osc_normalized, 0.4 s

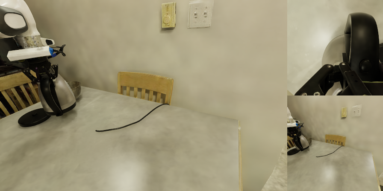R 588 247 214, 0 0 -100, -79 62 0, 39. Camera 286 -467 444, 75 47 -46, 50 -86 -7

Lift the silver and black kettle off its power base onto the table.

[0.209, -0.294, 0.002, 0.000, 0.000, 0.000, 1.00]
